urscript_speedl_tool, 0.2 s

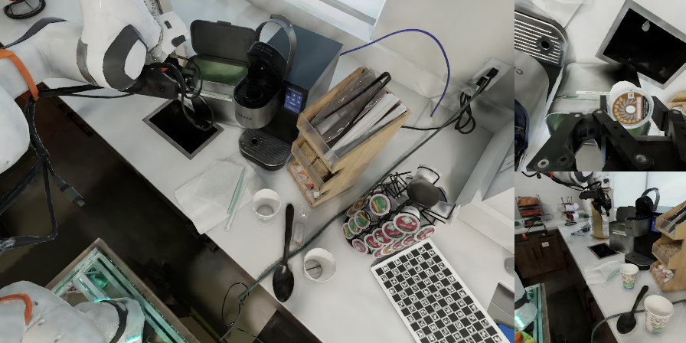R -209 552 544, 12 94 31, -97 4 25, 49. Camera 1166, 0 89 45, 100 0 0

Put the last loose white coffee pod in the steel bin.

speedl(in_tool([-0.175, -0.012, 0.067, 0.01, 0.07, -0.04]), a=5)
rq_move(225)
